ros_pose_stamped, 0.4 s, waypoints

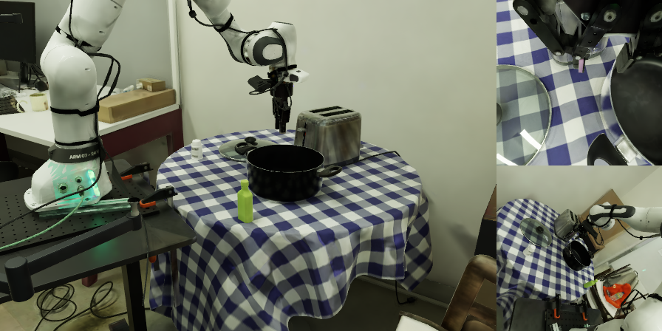R 649 -9 153, -1 0 -100, -32 -95 0, 46. Camera -207 -1185 609, 49 79 -38, 85 -53 0
pose: {position: {x: 0.6488, y: -0.0094, z: 0.1534}, orientation: {x: 0.987, y: -0.162, z: -0.006, w: 0.001}}
gripper: {position: 0.0460}

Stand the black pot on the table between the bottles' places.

pose: {position: {x: 0.6284, y: -0.0291, z: 0.1656}, orientation: {x: 0.973, y: -0.232, z: -0.003, w: 0.001}}
gripper: {position: 0.0456}
